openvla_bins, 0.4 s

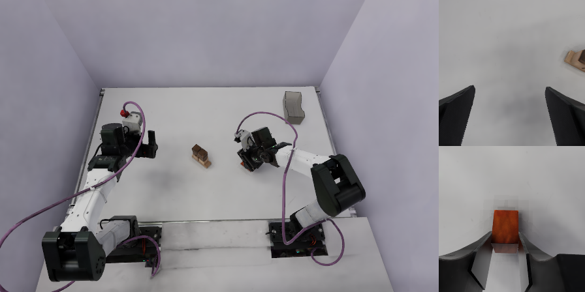R 122 74 1022, -43 11 89, 67 -63 40, 30. L -285 -8 906, 20 -39 90, 98 16 -15, 91. Camera 952, 3 -51 -86

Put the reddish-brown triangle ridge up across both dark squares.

88 91 81 130 127 126 47 128 128 128 128 128 128 255
